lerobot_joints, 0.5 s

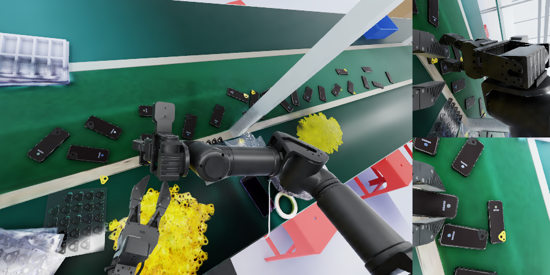R joints -61 -17 79 -90 -119 0 -80, 525 29 52, 49 -1 -87, -24 -96 -12, 48. L joints 30 25 -9 -140 5 22 -15, 382 59 122, 78 -57 -24, -61 -79 -10, 42. Camera 297 162 691, 26 -46 -85, -38 -86 34
{"right_j1.pos": -61.4, "right_j2.pos": -16.9, "right_j3.pos": 79.0, "right_j4.pos": -90.0, "right_j5.pos": -118.8, "right_j6.pos": -0.1, "right_j7.pos": -80.4, "right_grip.pos": 44, "left_j1.pos": 30.0, "left_j2.pos": 24.9, "left_j3.pos": -9.0, "left_j4.pos": -139.9, "left_j5.pos": 5.2, "left_j6.pos": 21.7, "left_j7.pos": -14.9, "left_grip.pos": 39}

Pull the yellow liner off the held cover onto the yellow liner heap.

{"right_j1.pos": -62.0, "right_j2.pos": -20.3, "right_j3.pos": 81.3, "right_j4.pos": -98.0, "right_j5.pos": -121.2, "right_j6.pos": -5.2, "right_j7.pos": -80.9, "right_grip.pos": 3, "left_j1.pos": 30.6, "left_j2.pos": 23.8, "left_j3.pos": -11.2, "left_j4.pos": -140.5, "left_j5.pos": 2.1, "left_j6.pos": 22.2, "left_j7.pos": -11.5, "left_grip.pos": 39}
